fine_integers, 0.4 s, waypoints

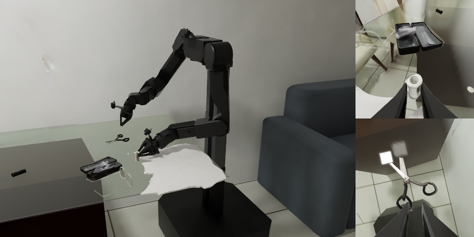R 533 -197 101, 41 -11 -91, -26 -97 0, 18. L 518 121 41, 92 16 -35, 17 -99 0, 20. Base. Camera 918 1635 805, -36 -87 -34, -93 38 0
53305,-19683,10118,29869,-3975,6649,1850,51782,12119,4103,-24965,-2146,-17375,1988,0,0,0

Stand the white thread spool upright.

53312,-19678,10104,29883,-3982,6660,1891,51718,12151,3827,-24979,-2097,-17327,1098,0,0,-1
